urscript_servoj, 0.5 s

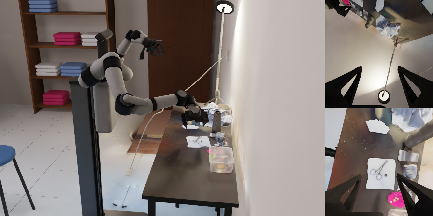R joints -35 42 -37 -106 -8 23 -73, 490 -74 99, 1 47 -88, 98 17 10, 89. L joints 43 71 128 -141 28 -37 -88, 278 252 420, 81 1 -59, -31 86 -40, 89. Camera 494 -1752 807, -10 93 -34, 99 11 0
servoj([-0.6086, 0.7364, -0.6509, -1.8563, -0.1449, 0.3994, -1.2783]) # right
rq_move(2) # right
servoj([0.7446, 1.2405, 2.2257, -2.4552, 0.4907, -0.6508, -1.5381]) # left
rq_move(3) # left

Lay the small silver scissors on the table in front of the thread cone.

servoj([-0.8243, 0.5037, -0.8489, -1.6264, -0.0672, 0.9050, -1.1611]) # right
